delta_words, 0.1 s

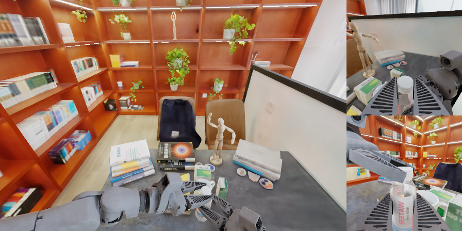R 118 595 324, -69 17 70, 71 0 70, 54. L 122 527 320, 88 34 32, 34 0 -94, 41. Base. Camera 716, -1 50 86, 100 1 0

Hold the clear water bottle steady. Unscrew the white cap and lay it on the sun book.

R left 1 near 1 tipaway 0 close 9 L near 3 ccw 9 close 10 B500500500
